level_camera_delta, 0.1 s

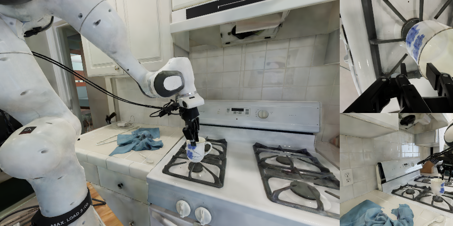R 97 257 552, 18 98 4, 47 -12 88, 30. Camera 396, -1 22 97, 100 4 0

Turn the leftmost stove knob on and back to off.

R490485464514514510499
